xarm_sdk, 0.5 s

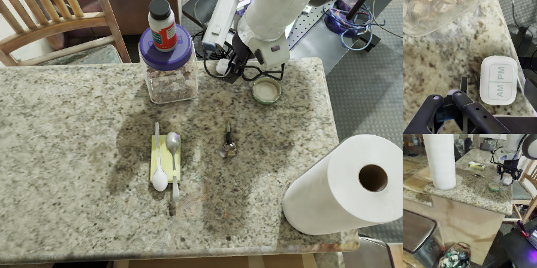R 399 125 20, 10 -26 -96, -92 -39 1, 69. Camera 792 382 733, -26 -25 -93, -67 74 0
arm.set_servo_cartesian([399.2, 124.8, 20.2, 179.3, -15.8, -66.9])
arm.set_gripper_position(683)

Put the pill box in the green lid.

arm.set_servo_cartesian([399.1, 116.3, 17.5, 179.9, -17.3, -67.9])
arm.set_gripper_position(679)
